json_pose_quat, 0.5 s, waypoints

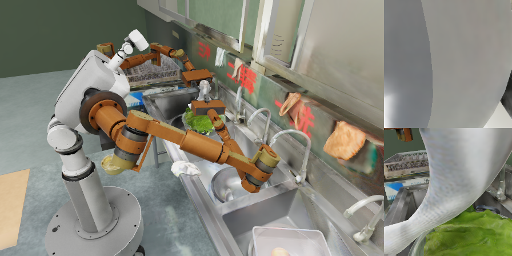R 456 23 259, 17 98 -6, 98 -17 -8, 77. L 476 44 307, 0 -98 -21, 100 0 0, 58. Camera -18 -994 836, 31 76 -56, 93 -38 0
{"right": {"position": [0.456, 0.023, 0.259], "rotation": [0.463, -0.574, -0.446, -0.508], "gripper": 0.077}, "left": {"position": [0.476, 0.044, 0.307], "rotation": [0.445, 0.549, 0.552, -0.444], "gripper": 0.058}}

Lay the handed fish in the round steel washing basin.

{"right": {"position": [0.466, -0.122, 0.211], "rotation": [0.170, -0.458, -0.703, -0.516], "gripper": 0.076}, "left": {"position": [0.477, 0.044, 0.312], "rotation": [0.445, 0.548, 0.551, -0.445], "gripper": 0.054}}
